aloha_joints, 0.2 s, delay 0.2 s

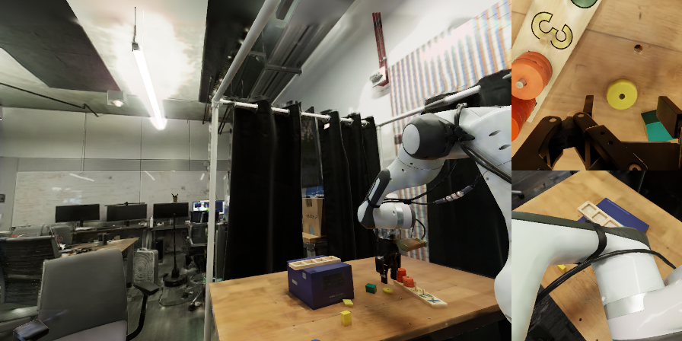R joints -25 18 -6 -117 8 138 -43, 525 -314 49, 8 1 -100, -9 100 1, 60. Camera -67 520 395, 90 -41 14, -41 -91 -4
[-0.445, 0.308, -0.113, -2.038, 0.132, 2.414, -0.746, 0.72]

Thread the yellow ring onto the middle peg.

[-0.420, 0.351, -0.115, -1.976, 0.063, 2.334, -0.775, 0.72]
